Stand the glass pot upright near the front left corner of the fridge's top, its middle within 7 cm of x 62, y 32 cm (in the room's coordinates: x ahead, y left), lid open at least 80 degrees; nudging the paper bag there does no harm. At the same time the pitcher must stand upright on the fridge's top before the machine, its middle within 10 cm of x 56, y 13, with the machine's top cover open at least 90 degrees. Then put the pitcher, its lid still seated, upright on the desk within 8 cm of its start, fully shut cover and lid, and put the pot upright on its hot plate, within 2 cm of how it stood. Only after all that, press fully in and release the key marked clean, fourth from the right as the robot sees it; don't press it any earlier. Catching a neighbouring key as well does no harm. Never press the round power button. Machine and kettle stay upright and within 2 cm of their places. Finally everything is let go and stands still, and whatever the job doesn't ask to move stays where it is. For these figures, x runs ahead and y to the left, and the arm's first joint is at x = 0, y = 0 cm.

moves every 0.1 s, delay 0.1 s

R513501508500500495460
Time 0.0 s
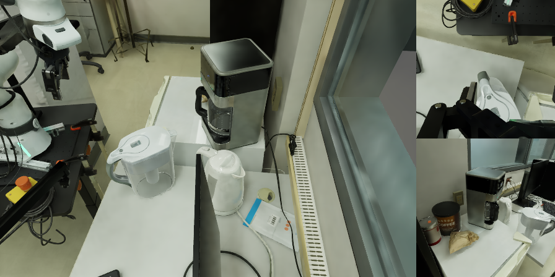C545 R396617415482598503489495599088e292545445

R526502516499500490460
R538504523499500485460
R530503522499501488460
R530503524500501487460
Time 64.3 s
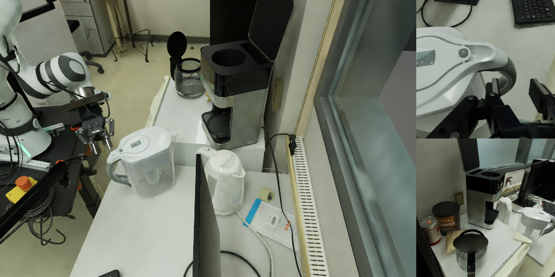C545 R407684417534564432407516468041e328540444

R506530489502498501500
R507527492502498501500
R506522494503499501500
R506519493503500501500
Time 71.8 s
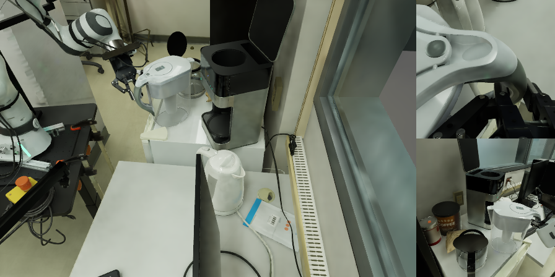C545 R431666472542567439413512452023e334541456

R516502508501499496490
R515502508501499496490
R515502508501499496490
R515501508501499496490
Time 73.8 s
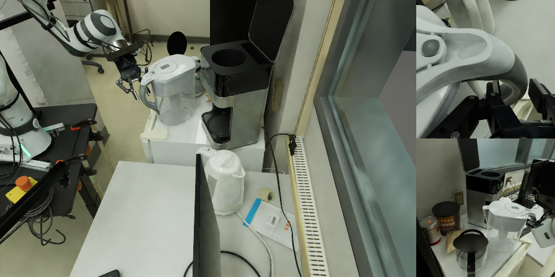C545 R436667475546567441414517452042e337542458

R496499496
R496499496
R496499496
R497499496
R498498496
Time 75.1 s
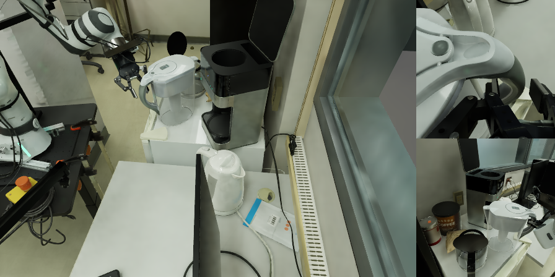C545 R434664476547565441415516450042e335541458

R494498501
R494499502
R495498502
R497498501
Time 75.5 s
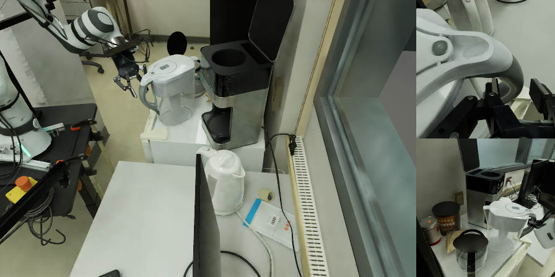C545 R434664476546566440414515451042e335541457

R498499500
hold
R499501498
R500501498
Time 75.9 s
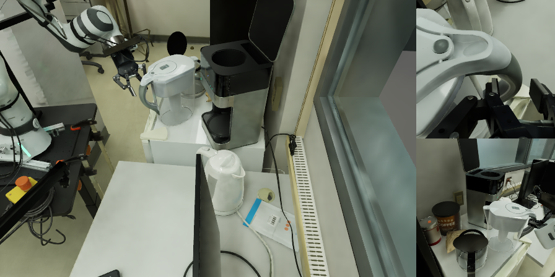C545 R433664476546566440414515451042e334541457

hold
hold
hold
hold
hold
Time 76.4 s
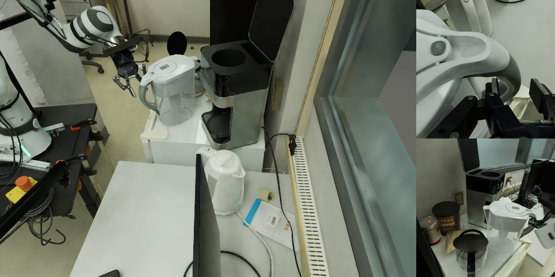C545 R433664476545566440414515452042e334541457

R502502499
R503504496
R504505495
R506507495
R508508495
R509509495
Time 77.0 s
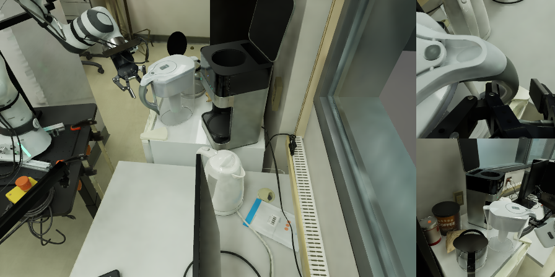C545 R433664474544566440413515452042e334541457

R509508496
R508508497
R507508498
R507508498
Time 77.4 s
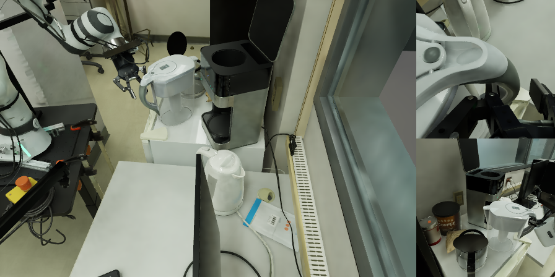C545 R434665474545566440413515452042e334541457

R507507498
R507507498
R506507499
R504505501
R503503502
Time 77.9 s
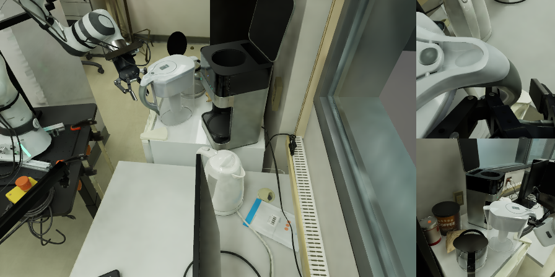C545 R435666472545566440414514451042e336541457

R502500503
R502498503
R502498503
R502498503
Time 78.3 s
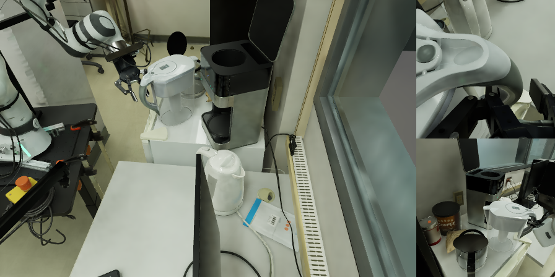C545 R435667473545566440414515451042e336541458

R501499502
R501499502
R501499502
R501499502
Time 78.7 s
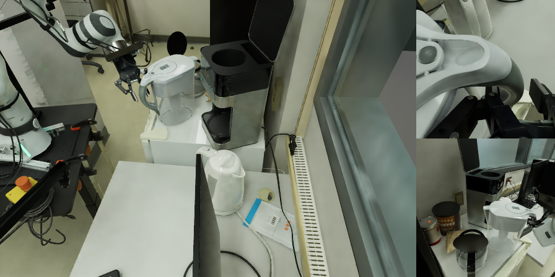C545 R435667473545566441414515452042e336541458

hold
hold
hold
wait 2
R500500499499500500460
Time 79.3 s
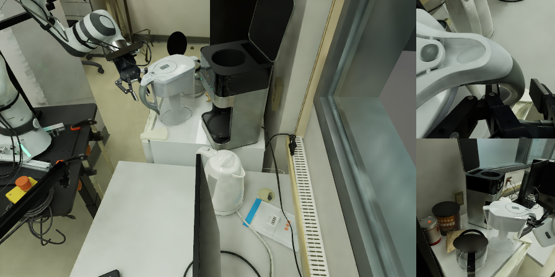C545 R435666474546566441414516451042e336542458

R500500499499500500460
R500500498499500500462
R499500497499500500472
R499500498500500500477
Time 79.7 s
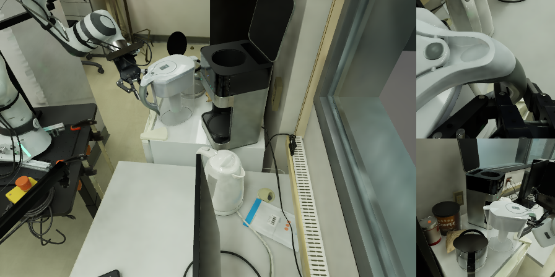C545 R435667474546566440414515451023e337542458

R499499498500500500478
R499499498500500500478
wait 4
R499491498
R499484498
R497467493
R495450488500501500490
R490451475501503500490
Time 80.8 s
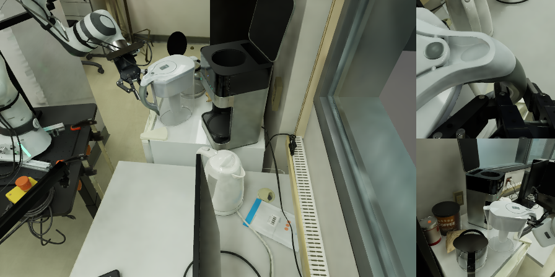C545 R435666473545566440414514451023e336541457

R485457465502504498490
R480467457502504497490
R481476466502503498490
R481480466502502497490
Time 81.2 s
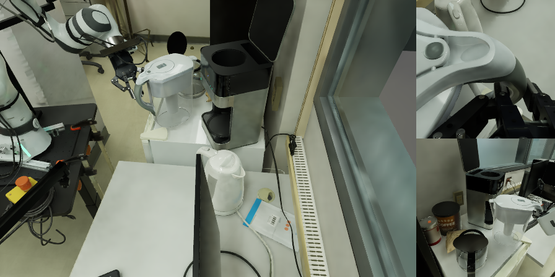C545 R432659461541566437411512455023e327540451

R484480466502502497490
R485480461502502496490
R490479470502501496490
R490479469503500496490
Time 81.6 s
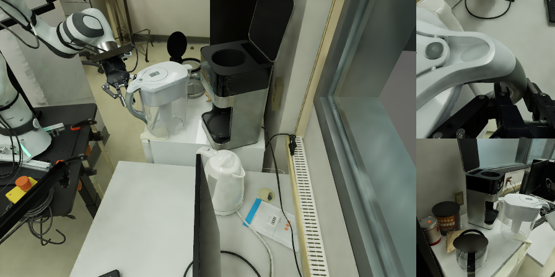C545 R426659450537566435409510459023e321540446

R489480468503500495490
R488480463503500495490
R491481472503500495490
R490481471503500495490
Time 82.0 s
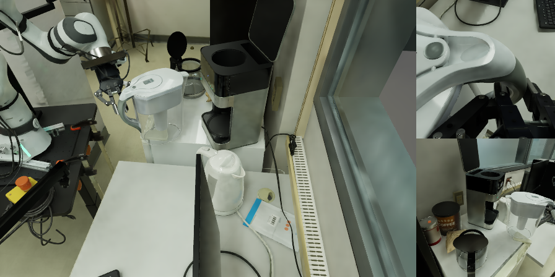C545 R422659439535566434408510462023e315540442

R490481469502500495490
R489481464502501495490
R492481472502500495490
R492484471503500495490
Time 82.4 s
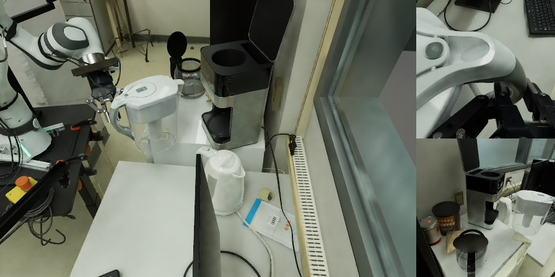C545 R418659430533566432407510464023e309541439

R492486469503500495490
R493487470503500495490
R493497471502500495490
R495507475502500495490
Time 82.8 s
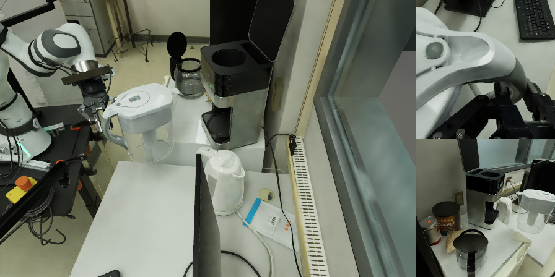C545 R414660419531566432406510467023e304542437

R498519482502500495490
R501528489502500494490
R505522496502500494490
R508527497502501495490
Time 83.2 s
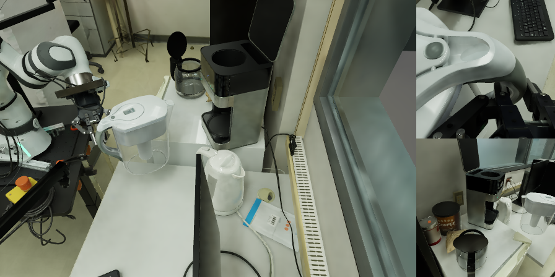C545 R410667412532566432406510466023e306542437

R510530497503501495490
R512522497503501495490
R513526495502502495490
R515529493502502494490
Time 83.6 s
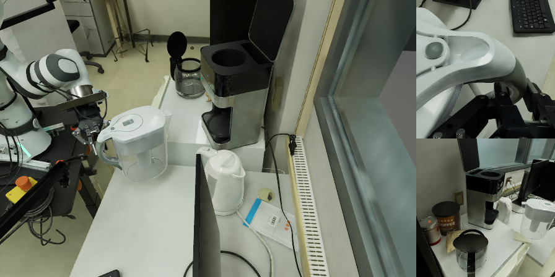C545 R408678411532567432407510466023e318540440

R516523495502502494490
R515526494502502495490
R515525495502502495490
R515524495502502495490
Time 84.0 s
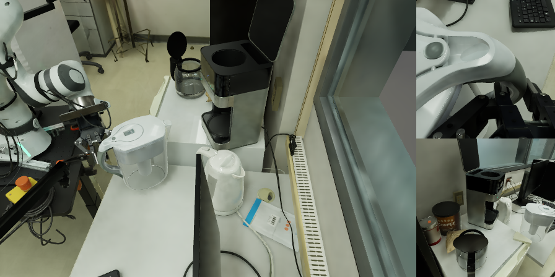C545 R408687409532566432406511466023e332541443

R515517497502502495490
R515514499503502495490
R515511500503502495490
R515509502503502495490
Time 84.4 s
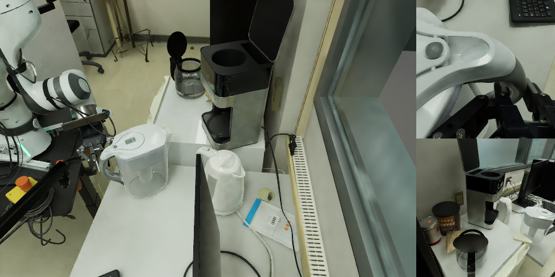C545 R408695407531566432406510467023e345543446

R515506502502501495490
R514505503502501495490
R514504504502501495490
R513504505502501495490
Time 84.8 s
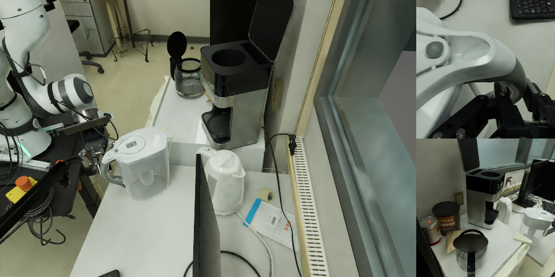C545 R408698406531566432406511468023e350545447

R512505506502500496490
R512506506502500497490
R511505507502500497490
R511503507501499497490
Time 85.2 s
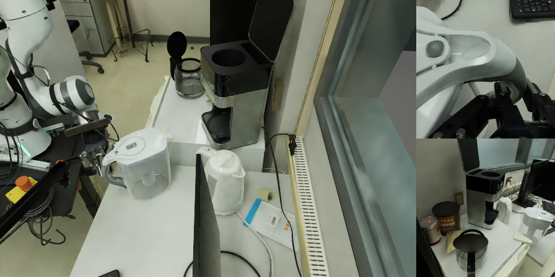C545 R409699406532566432406513469023e352545448

R510503507
R510502507
R510501507
R510501508
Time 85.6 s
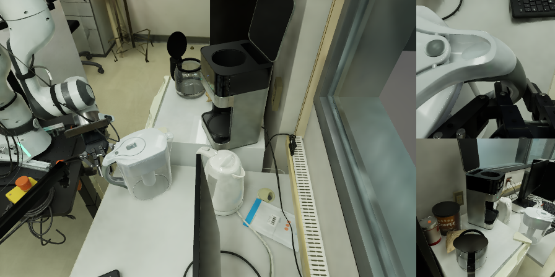C545 R409699406532566432406513468022e353546448

R509501507
R507501506
R504501505
R502501504
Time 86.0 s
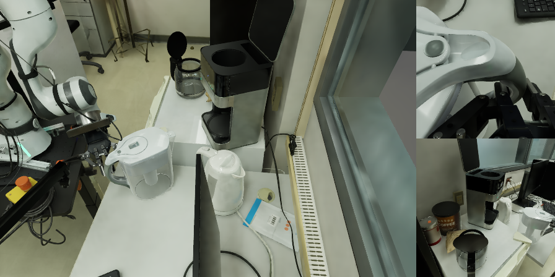C545 R411699407534565432406514468023e354546449

R500501503
R500501503
R499501503
R499501502
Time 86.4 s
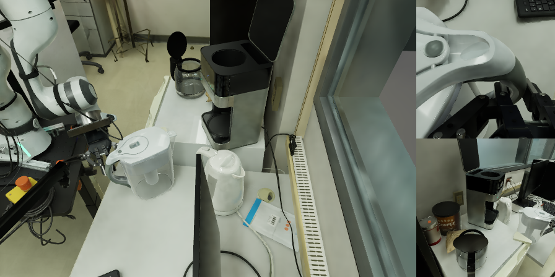C545 R411699407534565432407515468023e354546449

R499500502
hold
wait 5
R499500502501500501519
R499500502501500501519
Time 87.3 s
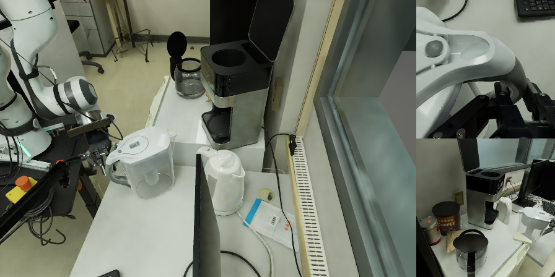C545 R411699407534565432407515468023e354546449

R499500502501500501519
R497499497499500501511
R496499494
R496498494
